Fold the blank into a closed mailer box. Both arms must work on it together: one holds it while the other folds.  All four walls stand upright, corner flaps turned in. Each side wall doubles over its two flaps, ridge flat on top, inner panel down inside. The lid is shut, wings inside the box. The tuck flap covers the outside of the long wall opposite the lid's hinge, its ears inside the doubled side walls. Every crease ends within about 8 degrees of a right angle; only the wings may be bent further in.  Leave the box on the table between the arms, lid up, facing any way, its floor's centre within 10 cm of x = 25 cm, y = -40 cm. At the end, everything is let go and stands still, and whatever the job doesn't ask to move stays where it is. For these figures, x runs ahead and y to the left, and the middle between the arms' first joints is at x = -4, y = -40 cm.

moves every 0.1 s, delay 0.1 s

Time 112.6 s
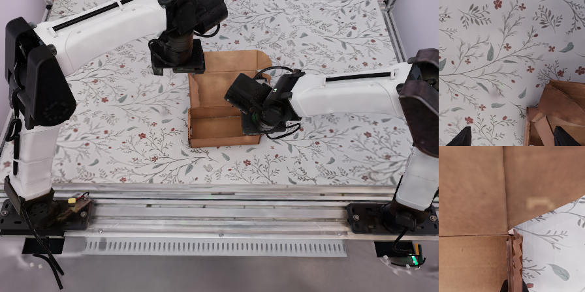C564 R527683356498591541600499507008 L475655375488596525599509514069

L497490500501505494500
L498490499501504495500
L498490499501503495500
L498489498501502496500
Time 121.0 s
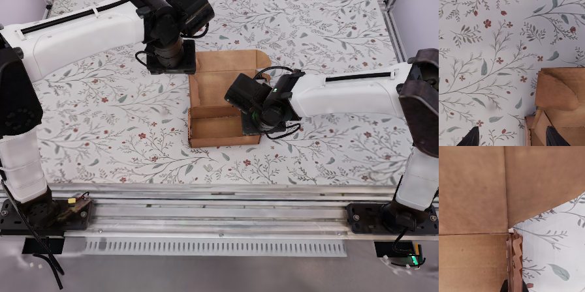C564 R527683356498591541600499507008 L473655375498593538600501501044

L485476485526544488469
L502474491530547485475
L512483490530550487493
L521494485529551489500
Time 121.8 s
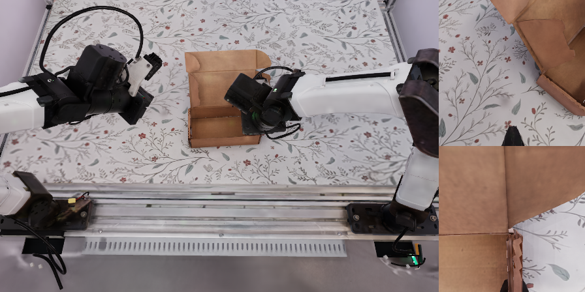C564 R527683356498591541600499507008 L462659357549571552569505428000

L532490472531553486500
L534495473531554486500
L536500473531554485500
L541511477530555485500
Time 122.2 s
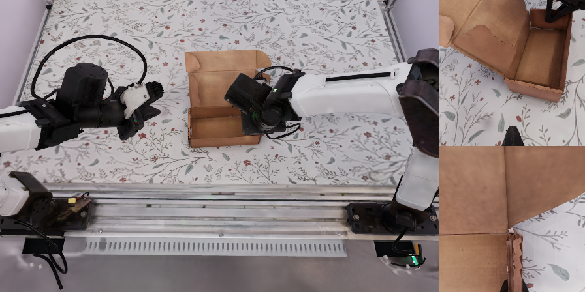C564 R527683356498591541600499507008 L467663350574556538532520407000

L543520480530555485500
L535508486525542486500
L525491490520529486500
L518473497517517487500
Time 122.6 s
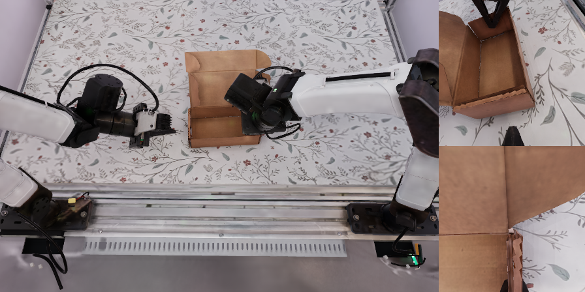C564 R527683356498591541600499507008 L475675345587548511493533406000

L514474500512511489500
L511480501507507492500
L510483501505505494500
L508487501503504495500
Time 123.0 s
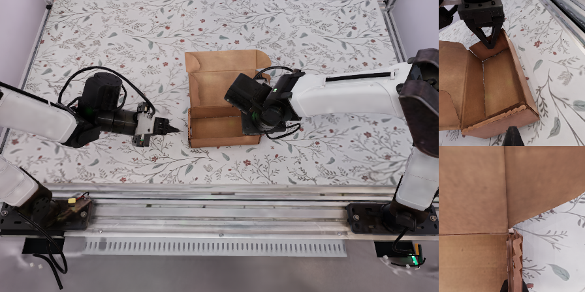C564 R527683356498591541600499507008 L477671344591541507488543411000

L505492500501503497500
L502497499
hold
L499503500
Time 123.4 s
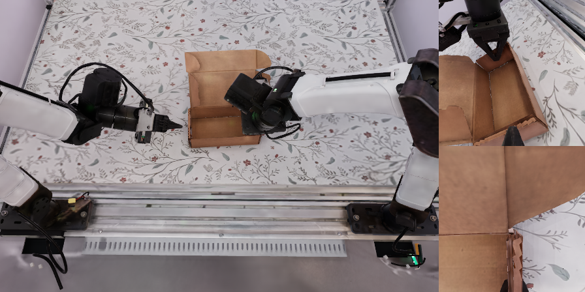C564 R527683356498591541600499507008 L479668345593537505486547413000

L499504500
L499504500
L499504500
L499504500
L499504500
L499504500
L499504500
R500500500500500501532 L503509500499498501500
R500500500500500501532 L507515500499497501500
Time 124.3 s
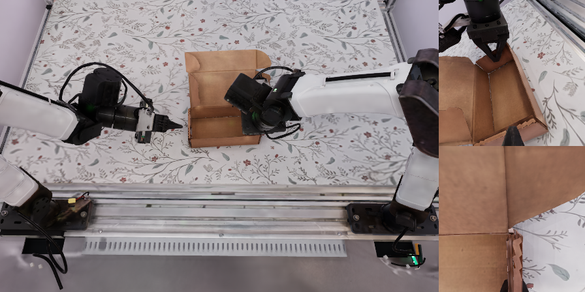C564 R527683356498591541600499507013 L479668345593537505486547413000

R500494497500500500522 L512517500499496501500
R501488494 L516515500500495500500
R501474488 L512509500501496499500
R501461482 L507506502502496499500
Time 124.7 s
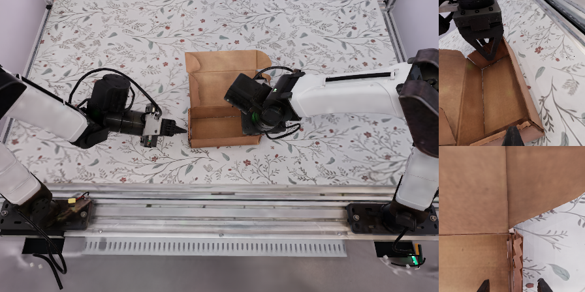C564 R527683356499591541600498508039 L482674344592539505486544411000

R493443488503493514500 L503504503502496499500
R486431496505487527500 L501504502501497499500
R477434510505483534500 L501506499
R467444520505480536500 L500508498
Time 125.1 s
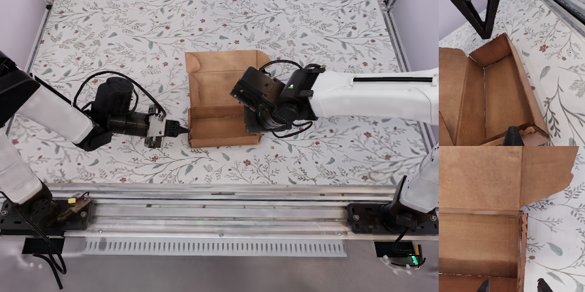C564 R526669352485589542598510514039 L483675346592538508489546412000

R455461533504480533500 L500506497
R449475536504479530500 L499505497
R445477538504479529500 L498505496
R441475541505479530500 L498505495
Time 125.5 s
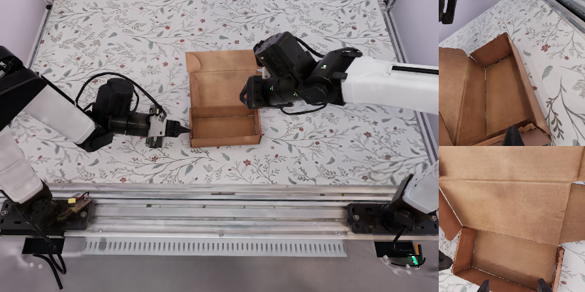C564 R517658361454579540589537527039 L484675346593537509489547412000

R438467544507479532500 L498505495
R437459545508479533500 L498505495
R452462532508484526500 L498505496
R467467518507488519500 L500503498
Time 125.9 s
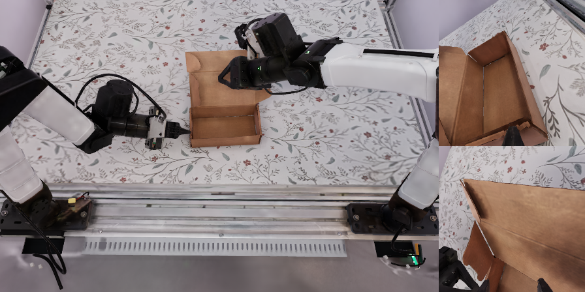C564 R503656374433566533574556539039 L483676345592538509490546412000

R482474505505491512500
R488478502504493509500
R491481503504495507500
R492481504504496507500
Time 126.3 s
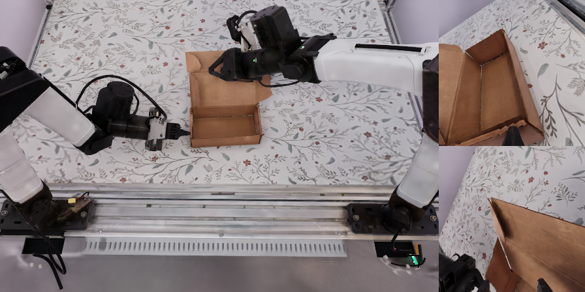C564 R498654375425560530566561544039 L483677345592538509490545411000

R493483505504497506500
R496487504503498504500
R498493503
hold
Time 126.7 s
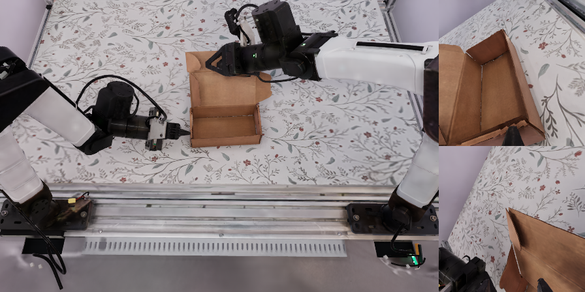C564 R496649376421554529561563548039 L483677345592538509490545411000

hold
R501502500
R501502500
R501502499
R501502500
R501502500
R501502500
R501502500
R501502500
R501505502501501499500 L498495500
R501508504503502500500 L497490501500501500500
R497510505503502500500 L499486501
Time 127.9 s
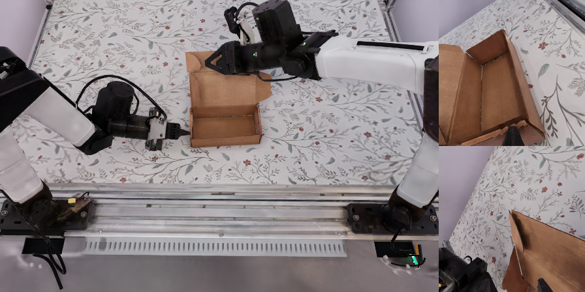C564 R496649376421554529561563548039 L483677345592538509490545411000

R494513506503501500500 L501480501
R492517505 L508481501
R490518504 L513485503
R491511503 L512489504
